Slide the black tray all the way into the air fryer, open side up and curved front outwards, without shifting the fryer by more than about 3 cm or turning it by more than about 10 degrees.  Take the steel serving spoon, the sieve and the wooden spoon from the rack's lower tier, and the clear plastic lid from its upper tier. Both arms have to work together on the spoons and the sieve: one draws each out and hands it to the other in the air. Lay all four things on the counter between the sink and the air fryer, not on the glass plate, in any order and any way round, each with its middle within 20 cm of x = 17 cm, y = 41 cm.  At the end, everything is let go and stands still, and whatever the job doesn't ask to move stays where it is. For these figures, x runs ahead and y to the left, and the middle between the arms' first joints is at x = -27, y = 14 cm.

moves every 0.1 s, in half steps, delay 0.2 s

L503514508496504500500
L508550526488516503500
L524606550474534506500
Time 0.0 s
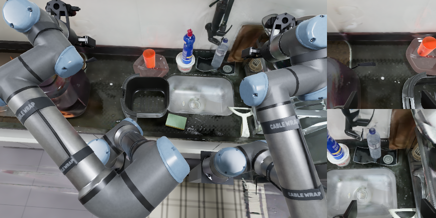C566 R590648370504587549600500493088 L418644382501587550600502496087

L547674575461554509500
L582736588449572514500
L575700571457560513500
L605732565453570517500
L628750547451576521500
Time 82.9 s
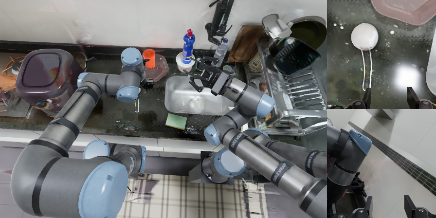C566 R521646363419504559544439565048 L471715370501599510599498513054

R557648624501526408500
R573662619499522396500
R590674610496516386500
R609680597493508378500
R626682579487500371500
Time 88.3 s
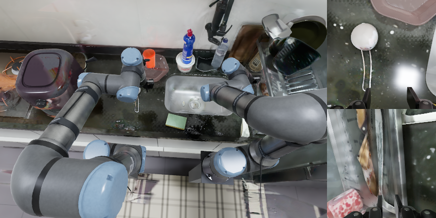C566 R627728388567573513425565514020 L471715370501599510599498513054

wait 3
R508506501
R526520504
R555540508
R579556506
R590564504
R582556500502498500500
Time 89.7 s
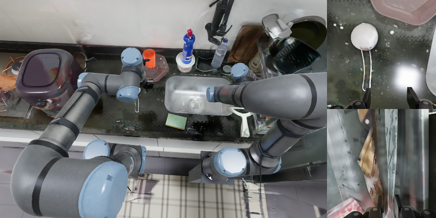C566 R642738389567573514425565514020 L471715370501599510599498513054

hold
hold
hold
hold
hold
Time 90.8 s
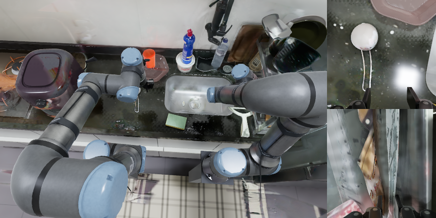C566 R642738388567573513425565513007 L471715370501599510599498513054

R498496502500500500495
R470466498500500500495
R439438494500500500495
R405414491
R383398490
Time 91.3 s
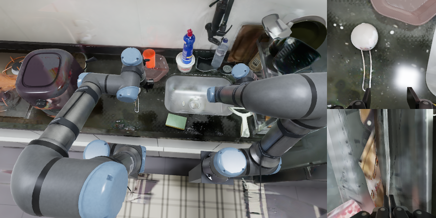C566 R640736388566574513425565513004 L471715370501599510599498513054

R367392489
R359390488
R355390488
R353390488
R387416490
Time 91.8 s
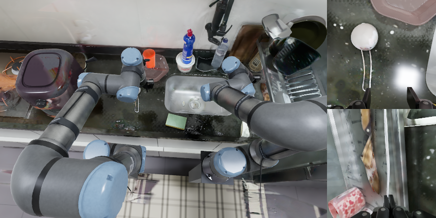C566 R622721387567574513425565513004 L471715370501599510599498513054

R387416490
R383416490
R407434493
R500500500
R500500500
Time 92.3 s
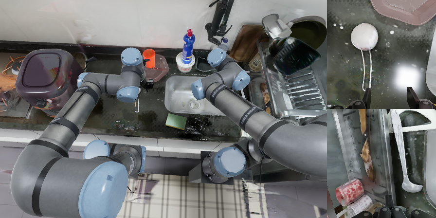C566 R603708385567573513425565513000 L471715370501599510599498513054

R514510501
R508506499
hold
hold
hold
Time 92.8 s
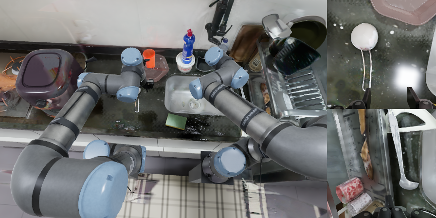C566 R603708385566574513425565513000 L471715370501599510599498513054

R502500500500500500527
R502500500500500500527
R502500500500500500527
R500500500500500500527
R500500500500500500513
hold
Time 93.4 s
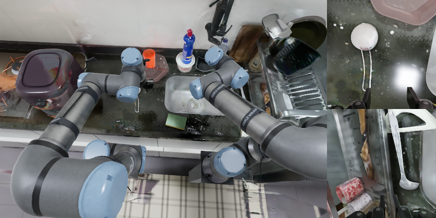C566 R603708385567573513425565513028 L471715370501599510599498513054

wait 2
R502506500498500502500
R508522497492500507500
R518548497485500517500
R528574496480500527500
R536598497475498538500
R544616501475494546500
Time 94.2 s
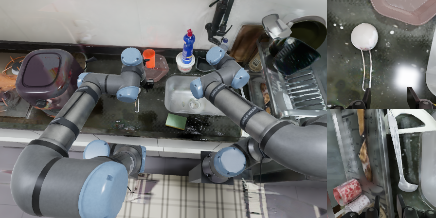C566 R604711385564576511424563512027 L471715370501599510599498513054

R548624505478488552500
R553624508482484555500
R553616512490482553500
R551602514495480548500
R545582513501482542500
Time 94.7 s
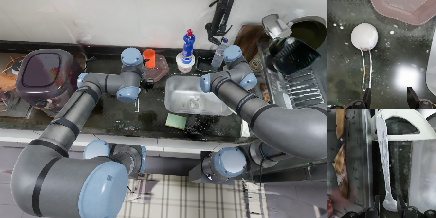C566 R612729385542591502409542500027 L471715370501599510599498513054

R537560511502484530500
R525538506503490520500
R514522505503494512500
R506510502500496506500
R502506502
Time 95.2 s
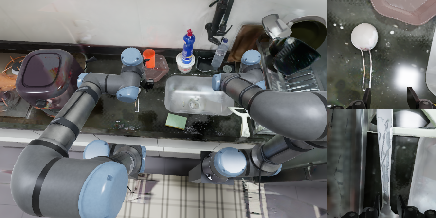C566 R617739387525597505404526493027 L471715370501599510599498513054

R500502500
hold
hold
hold
hold
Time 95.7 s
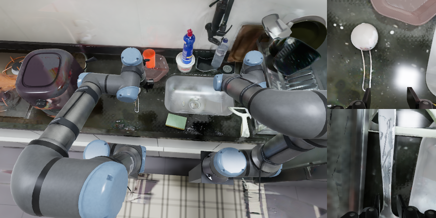C566 R618740387524597505403524492027 L471715370501599510599498513054

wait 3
R506518500498502500500
R516554497496504500500
R520572495494506498500
R518564495494506500500
R514548493496504500500
R508528495
R504514496
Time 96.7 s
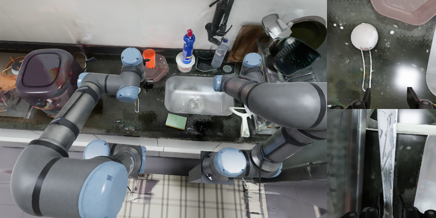C566 R619746387524597503403524493027 L471715370501599510599498513054

R502508496
R502504496
R502504498
hold
hold
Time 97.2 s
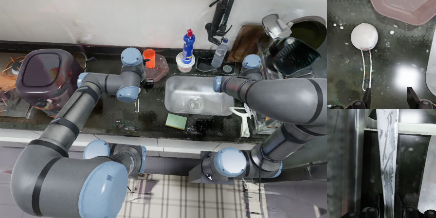C566 R620749387524597502403524494027 L471715370501599510599498513054

hold
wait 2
R500498500500500500473
R500498500500500500473
R500498500500500500473
hold
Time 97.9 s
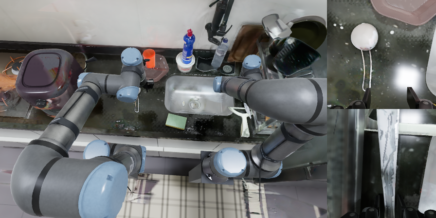C566 R620749386524597502403524494027 L471715370501599510599498513054

R498498500500500500483
R498498500500500500483
R498498502500500500483
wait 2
R492480503
R486460503
R474438502
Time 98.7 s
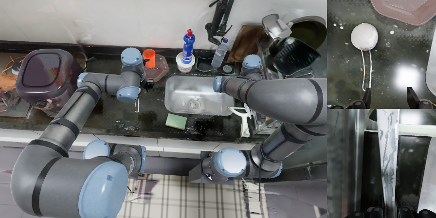C566 R620749386524597502403524494017 L471715370501599510599498513054

R462420501
R440402500
R420388500
R404380501
R394374500
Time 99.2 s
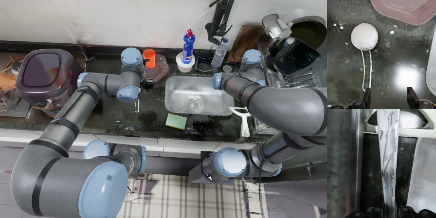C566 R614738387524597502403524494017 L471715370501599510599498513054

R390370500
R388370498
R414400498
R442432498
R468462498
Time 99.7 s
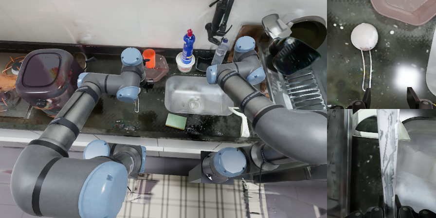C566 R600721387524597502403524494017 L471715370501599510599498513054

R484482499
R492492499
hold
hold
hold
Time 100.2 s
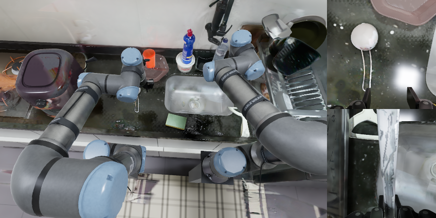C566 R594714387524597502403524494017 L471715370501599510599498513054

R504504502
R504504502
R504504502
R504504500
hold
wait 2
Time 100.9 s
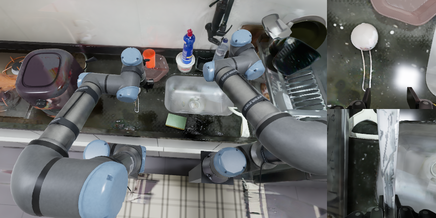C566 R594714387524597502403524494017 L471715370501599510599498513054

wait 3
R496498498
R485498491496496504490
R471494482491492513490
R452490469483486521490
R431482457478480532490
R412472444473474542490
R395458431470470552490
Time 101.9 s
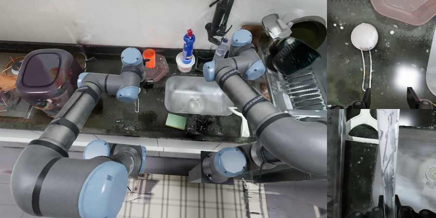C566 R590714384518598498402518489017 L471715370501599510599498513054

R378442420468466562490
R364422413467464573490
R353402410470464580490
R345378409472464586490
R341356411476468592490
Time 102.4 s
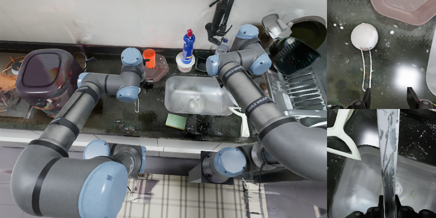C566 R573707372490598481405485472017 L471715370501599510599498513054

R342334417483470595490
R344314427487476597490
R353298438493482599490
R364288451499488596490
R377284465503494594490
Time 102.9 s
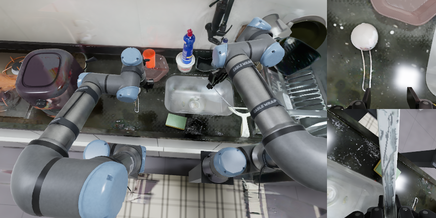C566 R551687360454582467426443463017 L471715370501599510599498513054

R394284477506500590490
R409292488510506584490
R426304497511510575490
R440324504513512565490
R455348509512512555490
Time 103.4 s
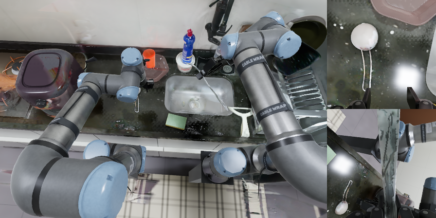C566 R533656355422552465462416461017 L471715370501599510599498513054

R469376510511512543490
R479410510508508531490
R488440507505506520490
R494464504503504512490
R498480502502502506490
